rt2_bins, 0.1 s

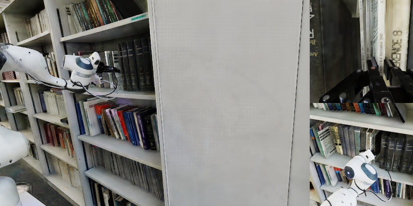R 754 111 557, 95 -18 -26, 18 98 -4, 16. Camera -129 -823 613, 78 58 -22, 58 -81 -9

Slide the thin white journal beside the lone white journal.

0 128 128 128 128 128 128 254
